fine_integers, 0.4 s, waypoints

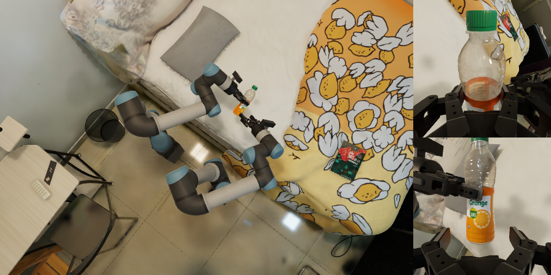R 402 -78 109, 33 82 -47, 47 -57 -67, 84. L 467 -25 110, 11 -80 -59, -45 -57 69, 47. Camera -13 -123 1558, 12 10 -99, 61 -79 0
40175,-7815,10880,-21010,-3427,-6594,8410,46738,-2460,11028,21765,-4536,3861,4698

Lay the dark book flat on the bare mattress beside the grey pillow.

39547,-8782,11437,-21003,-3424,-6582,8426,46737,-2460,11232,21748,-4532,3912,718
